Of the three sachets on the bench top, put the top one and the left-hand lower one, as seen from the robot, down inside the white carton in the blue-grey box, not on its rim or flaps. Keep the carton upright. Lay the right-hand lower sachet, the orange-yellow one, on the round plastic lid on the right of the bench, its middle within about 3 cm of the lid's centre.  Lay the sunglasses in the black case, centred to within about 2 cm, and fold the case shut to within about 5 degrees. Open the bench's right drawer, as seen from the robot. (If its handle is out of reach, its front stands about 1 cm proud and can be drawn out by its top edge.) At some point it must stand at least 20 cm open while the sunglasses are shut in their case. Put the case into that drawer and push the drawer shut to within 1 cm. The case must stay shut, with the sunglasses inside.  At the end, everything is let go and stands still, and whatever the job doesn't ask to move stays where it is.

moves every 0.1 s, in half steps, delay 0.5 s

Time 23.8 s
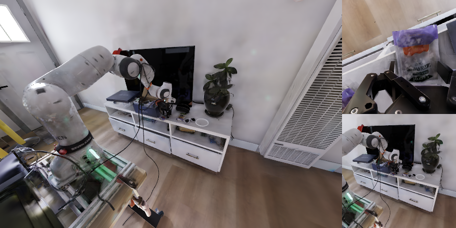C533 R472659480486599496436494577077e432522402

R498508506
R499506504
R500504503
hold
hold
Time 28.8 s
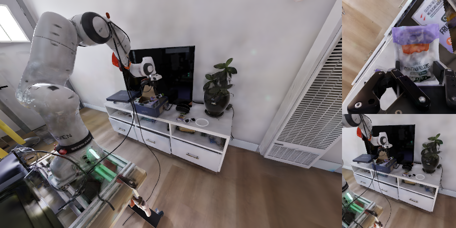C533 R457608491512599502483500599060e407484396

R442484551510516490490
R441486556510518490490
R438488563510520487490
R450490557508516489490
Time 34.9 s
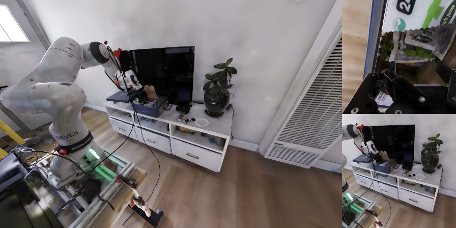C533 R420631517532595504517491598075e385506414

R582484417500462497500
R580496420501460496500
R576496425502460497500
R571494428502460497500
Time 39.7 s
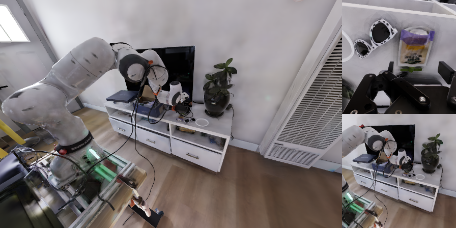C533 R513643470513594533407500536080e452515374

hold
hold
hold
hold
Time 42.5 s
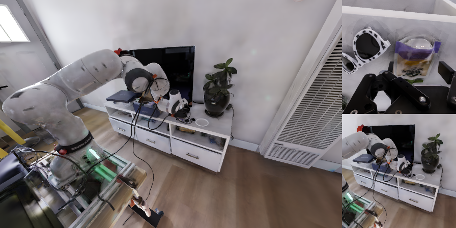C533 R511657472514591539407498537080e454527376

R513510510499498494460
R510510510498498496460
R505512506500500497460
R503512502500500500460
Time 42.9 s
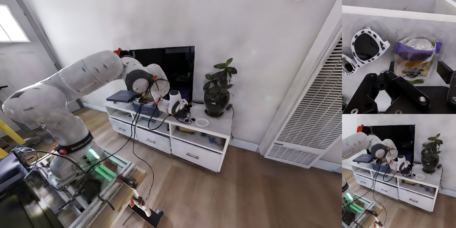C533 R512658472514591540407498537073e454528377

R501512498500500500460
R500512497499500502460
R498512496
R498512496
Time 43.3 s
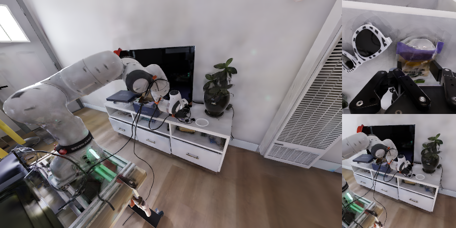C533 R513658474516590540407500537055e454529377

R498512496
R498512496
R496512495
R496512495
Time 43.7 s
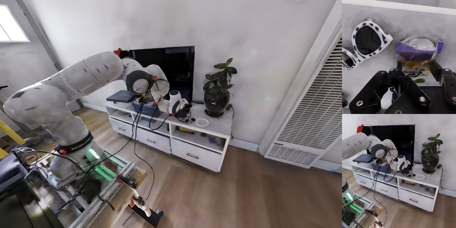C533 R513658474516590540407501536054e454529378

R496512495499500502524
R496512495499500502524
R496512495499500502524
R498508496499500502518
R501498498500500500510
R503488502
R503486502
R500488500
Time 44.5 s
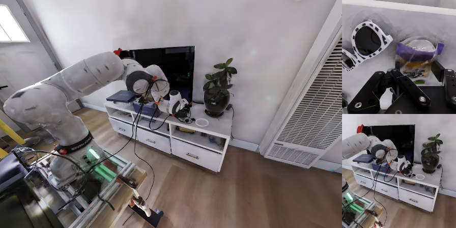C533 R513659474516590540407500537064e454530378

R497490500
R496492499
R494492498
R495492496
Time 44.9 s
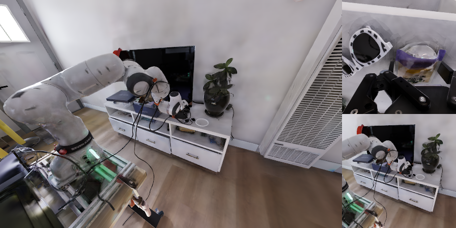C533 R513661474516591539407500537079e454531378

R494496495
R496500499
R499502504
R501504506
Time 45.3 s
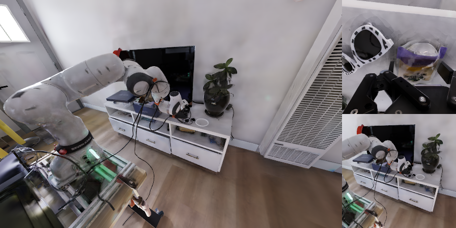C533 R514660474516590540407501537079e454531378

R504504508
R506506509
R507506510
R508508509
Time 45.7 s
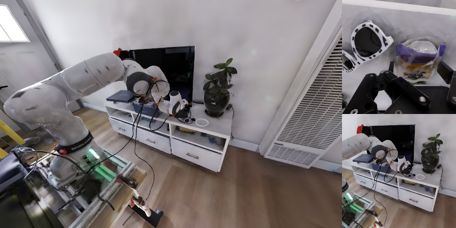C533 R514659474516590540407501536079e454531378

R507508508
R507510508
R506510505
R506510505
R506510505
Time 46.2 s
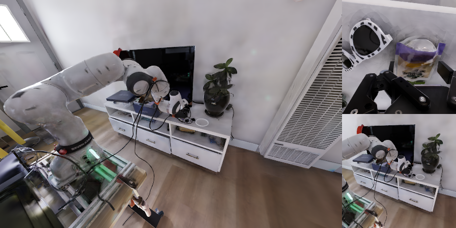C533 R514659475516590540407501536079e453531378

R505510506
R504510505
R502508504
R502506501
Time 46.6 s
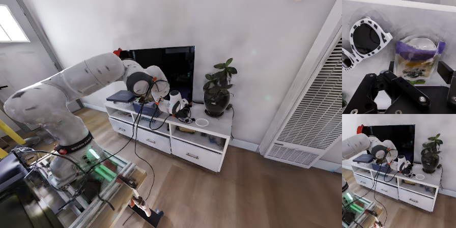C533 R514659475516590540407501536079e453531379

hold
hold
R500496500
R498496499
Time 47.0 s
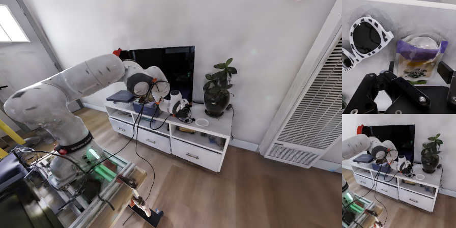C533 R514659476516591539407500537079e453532379

R498496499
R498498499
R498498499
R498498499
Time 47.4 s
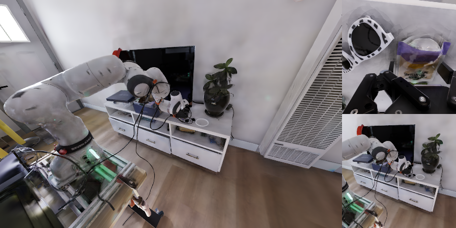C533 R515660476516591539407500537079e453533379

R498498499
R497498498500500500460
R497498498500500500460
R497498498500500500460
R497498498500500500460
R497498498500500500460
R497498498500500500460
R497498498500500500460
R497498498500500500460
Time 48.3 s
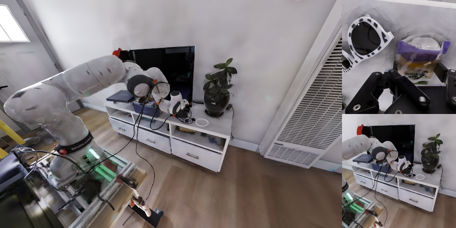C533 R515660476516590540407500537063e453533379

R497498498
R497498498
hold
hold
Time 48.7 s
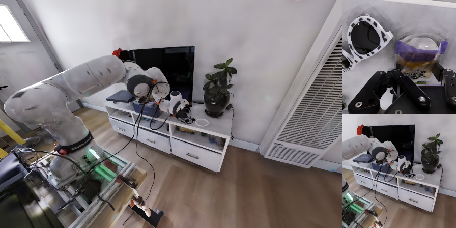C533 R515660476516590540407500537058e453533379

hold
hold
R504498498
R504498498
R503498500
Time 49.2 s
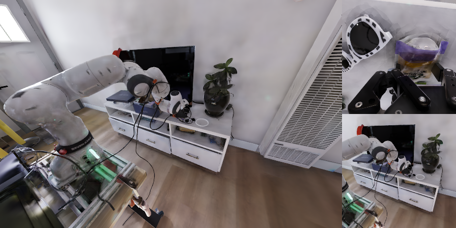C533 R514660476516591540407500536058e453533379

R500470493
R498442486500502500490
R494406478500504500490
R492378471499506502490
R512374454499516502490
R533380440498524503490
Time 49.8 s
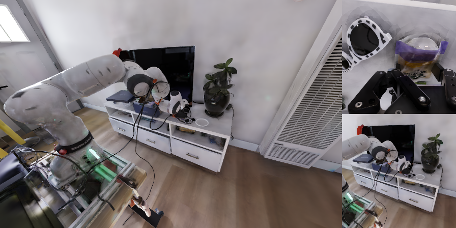C533 R514660476516591539407500536058e453532379

R555418434498530503490
R568456436498532503490
R572486444496532505490
R554502465496524505490
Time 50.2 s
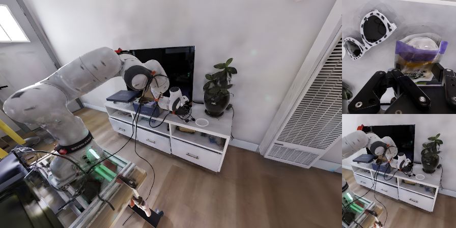C533 R515649474517590540408501538058e453523377

R559506474499524504490
R571504478499526504490
R588502476498530503490
R576504485499524502490
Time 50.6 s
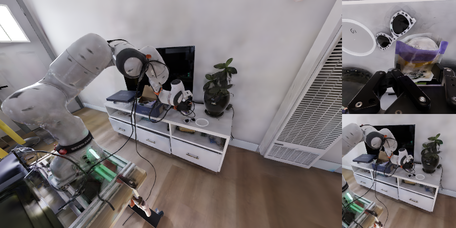C533 R525636465523590537414501551058e452511373

R580510487499524502490
R583518489500526503490
R594522485500530503490
R578522493500524503490
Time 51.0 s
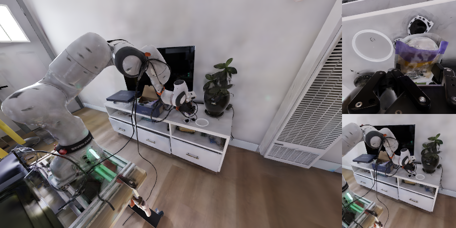C533 R533635457527590534421500561058e453511372

R577540497500522500490
R573556502500522500490
R562558507500520500490
R551572516500514500490
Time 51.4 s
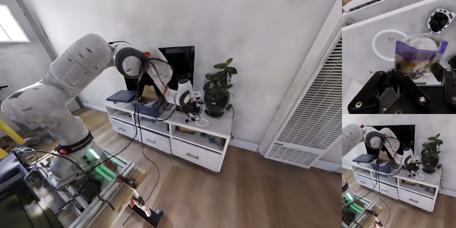C533 R544634451531590530430501571058e453512371

R539578522499510502490
R529566524
R524564525
R520560523
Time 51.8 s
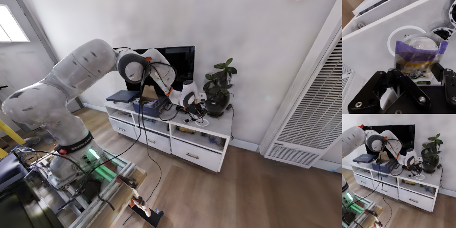C533 R553637447534590526438501579058e455518372

R517556520
R516544519
R514540518
R512536517
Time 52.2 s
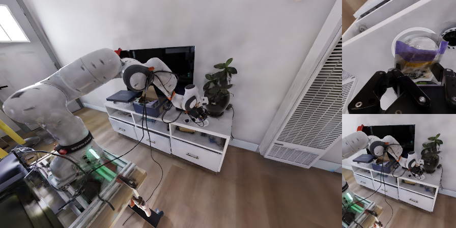C533 R557645446535591524442501581058e456528374

R511536516
R511534516
R509534514
R509532514
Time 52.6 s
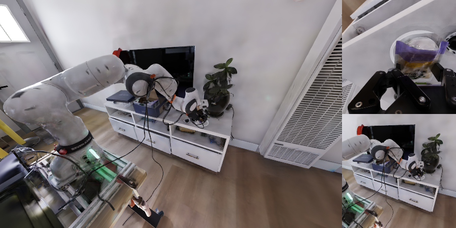C533 R558650447535591524442500582058e456534375

R509530512
R509528512
R507524510
R507522510
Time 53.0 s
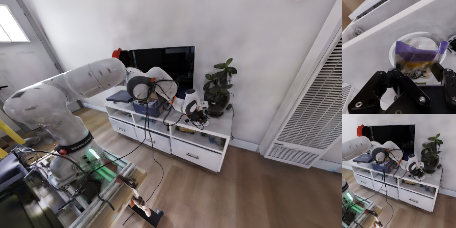C533 R559653448535590524443500582058e455538375

R504520511499498502519
R504518511499498502519
R504518511499498502519
R504518511499498502513
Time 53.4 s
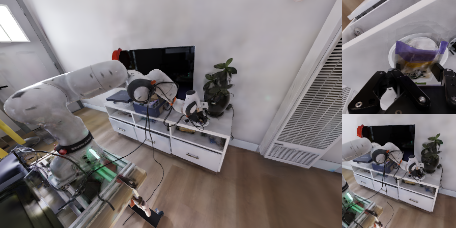C533 R559655448535590524443500582058e455540375

R506514512500498500505
R512502511
R518490509
R516484505
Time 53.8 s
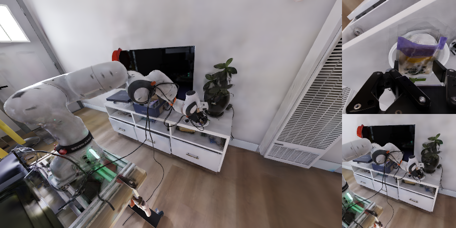C533 R559656448535590524443500582068e455542375

R513484502
R507488500
R501494498
hold
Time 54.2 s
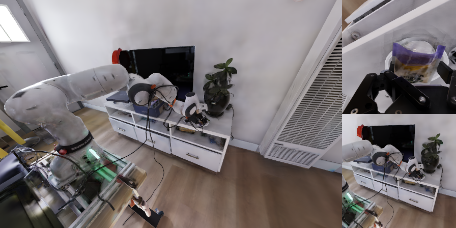C533 R558660449534591523442501582077e454545376

R495500496
R495500496
R495502496
R494502498
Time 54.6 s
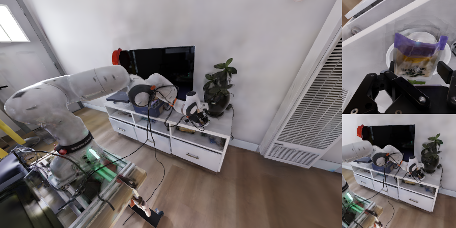C533 R560658450535591524442501582077e454546376

R494500498
R496500499
hold
R500496500
R500496500
R500496500
R498466499
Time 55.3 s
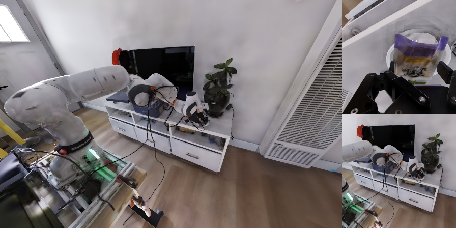C533 R560658450535591524443500582077e454546376

R495436496
R480402493502504501500
R465380486502510504500
R434408478501520508493
R407446468503528512493
R389482462502534514495
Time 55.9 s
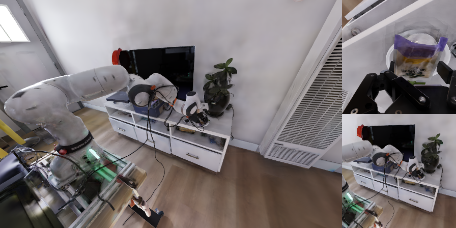C533 R560657450535591524442500582077e455544376

R409500465502528511500
R412506467503528510494
R416504469503532510494
R410506470504536511495
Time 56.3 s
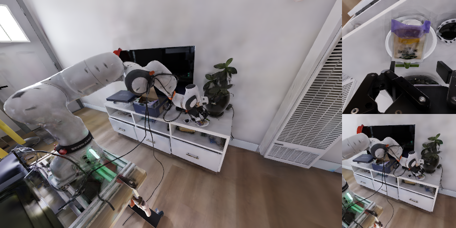C533 R557644451534591525445498584073e455529376

R427500478502530507500
R424498481505530506494
R423500480505532506494
R415502477506536509495
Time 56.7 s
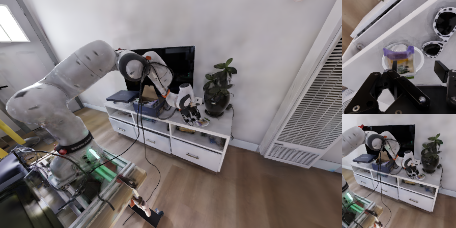C533 R543644447531593522456494590067e452517377

R433500480504530505500
R430500483505530506495
R428500483505532506494
R419502482506534509495
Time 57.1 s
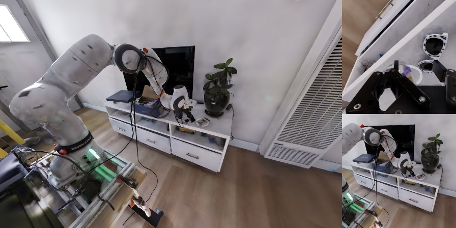C533 R531647444528594519469490594061e448511380

R436498485504528505500
R437506488504530505494
R437514490505534506494
R430524490507536508500
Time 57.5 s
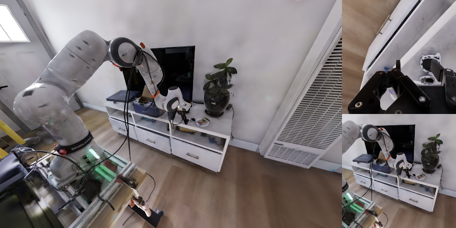C533 R519649441525595517482487598056e444506383

R449518494506528505500
R457532500505528504500
R467548508505528504500
R468566513506530505500
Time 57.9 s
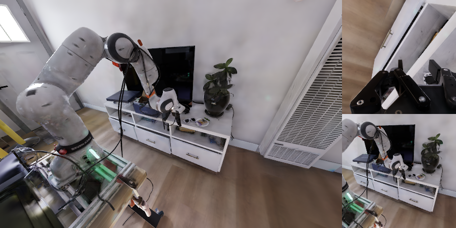C533 R507652439522596515496485599049e440503385

R478564516505526504500
R487578520506524502493
R497588528506522502493
R504600535506524502495
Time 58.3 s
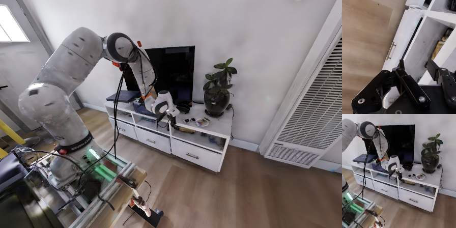C533 R496657437518597514510484598047e438503388

R510590537507520500500
R511596538507520500500
R510600540507522500500
R507608540507524500500
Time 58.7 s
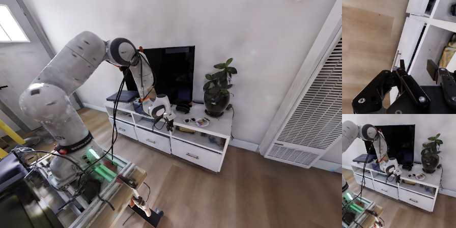C533 R489664436516598512521484597042e438507391

R510594540508520499500
R510598543508518499495
R512602544507520500495
R514608545507520500495
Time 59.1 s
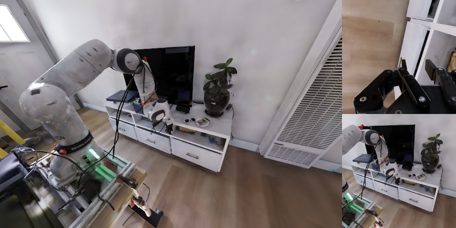C533 R486676437513598512529485595040e439517394

R520614553506518499500
R527612558504514498500
R528594553504510498500
R532582554501508498500
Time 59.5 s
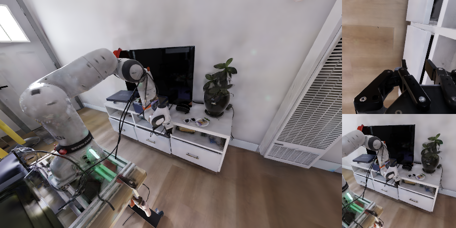C533 R484687439511599512536484592037e440528396

R533572550501506498500
R535564546501506498500
R533554540501506496500
R528550533501504496500
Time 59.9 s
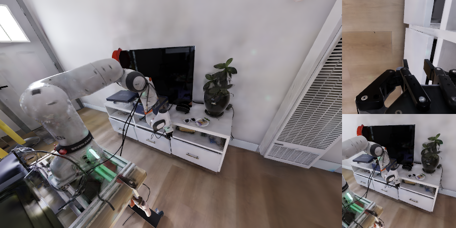C533 R484700443511598514542483589034e439540397

R524546528
R521542526
R518538523
R517536520
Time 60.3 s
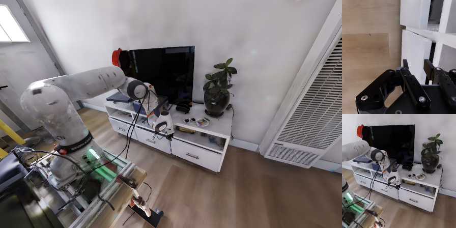C533 R486707448511598514543482588034e438551397

R516534519
R514530518
R514528515
R512524514
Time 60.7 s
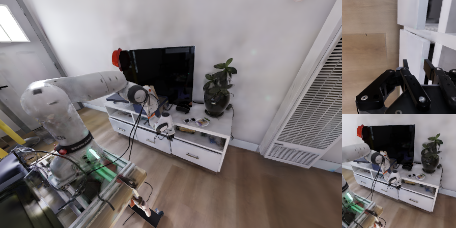C533 R488711451511598515543482588034e437557396

R510522513
R510518513
R509516512
R510516510
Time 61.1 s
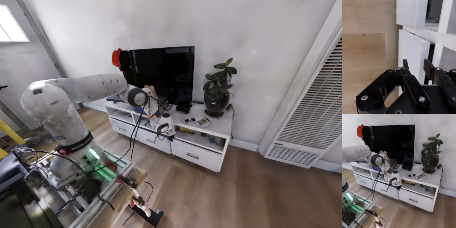C533 R488714452511598515543481588034e436560396

R508516509
R510512510
R510506513
R512498514
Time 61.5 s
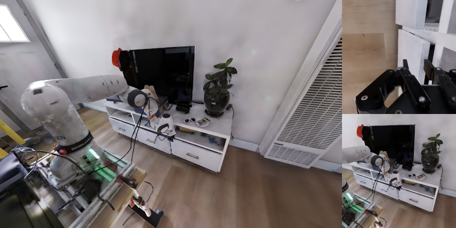C533 R489715452511598515543481588034e435562395

R512494511
R508494506
R504496501
hold
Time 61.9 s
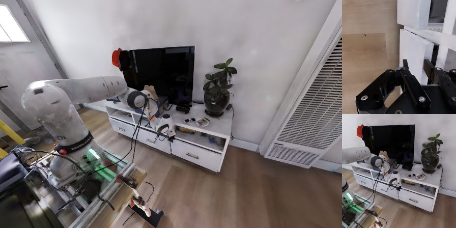C533 R489717452512598514544482588034e434564395

R498500496
R496500495
R498498496
R498498496
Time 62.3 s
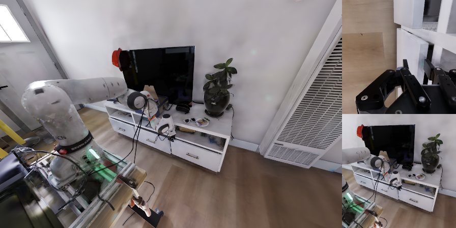C533 R490717454513598515544481588034e433566395

R498498496
R498498496
R497498498
R497498498
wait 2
R499496502
R499496502
R500496503
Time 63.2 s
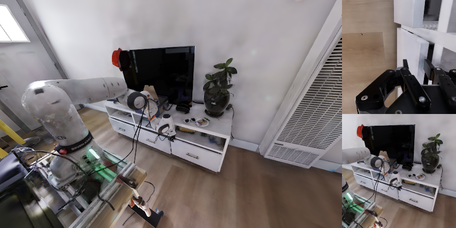C533 R490717454513598514544481588034e433566395

R500496503499500502500
R499498504498500503500
R501500506
R499504504
R499508504
R501510506
R502512504498500503500
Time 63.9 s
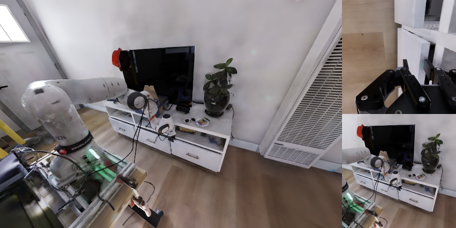C533 R490717453513598514544482588034e433566395

R502514504495502504500
R500518500495502504500
R499522494495502504500
R492532477495502504500
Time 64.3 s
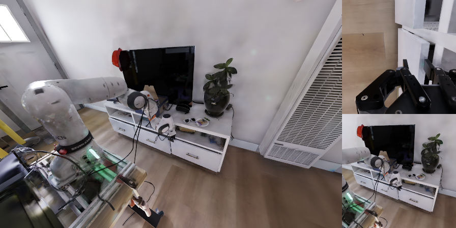C533 R490717453512598514544482588034e433565395

R486540462493502502500
R474554441492502504500
R461566416491502506500
R461566416491502506500
